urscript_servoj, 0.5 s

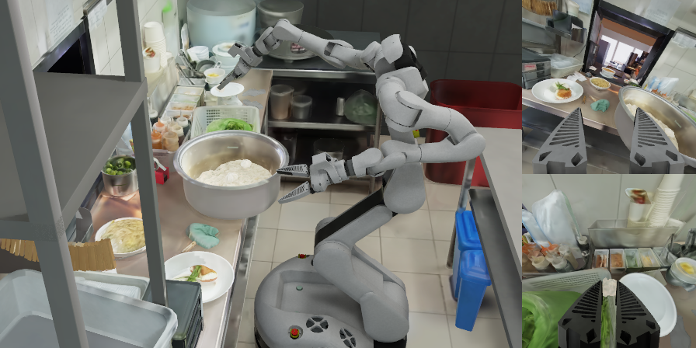R joints -30 -59 -13 -75 52 -67 7, 563 -553 230, 69 -5 -73, -8 -100 0, 31. L joints 142 -18 -10 -168 -18 31 -11, 218 261 239, 93 0 -36, 13 -94 33, 119. Base. Camera 66 2137 1491, 10 -84 -54, -99 -12 0
servoj([-0.5232, -1.0271, -0.2244, -1.3011, 0.9085, -1.1771, 0.1148]) # right
rq_move(188) # right
servoj([2.4713, -0.3214, -0.1683, -2.9360, -0.3155, 0.5460, -0.1976]) # left
rq_move(2) # left
set_base([0.000, 0.000, 0.0000])

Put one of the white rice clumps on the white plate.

servoj([-0.3779, -0.9717, -0.3229, -1.0338, 0.8078, -1.0728, 0.1385]) # right
rq_move(190) # right
set_base([0.000, 0.000, -0.0001])
